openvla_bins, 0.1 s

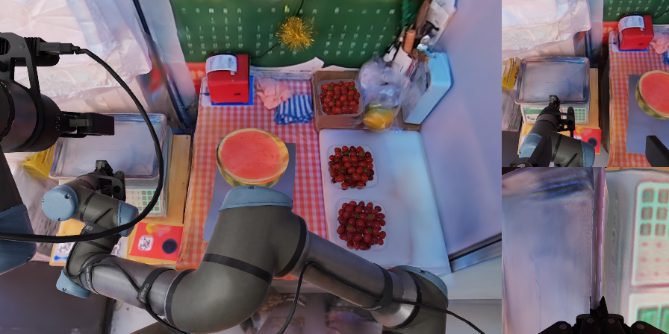R -415 32 1085, 2 -15 99, 2 99 15, 2. L -272 -60 566, 0 -4 100, 100 -1 0, 88. Camera 977, 0 -43 -90

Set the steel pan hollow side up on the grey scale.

128 129 130 128 128 128 0 128 128 128 128 128 128 255
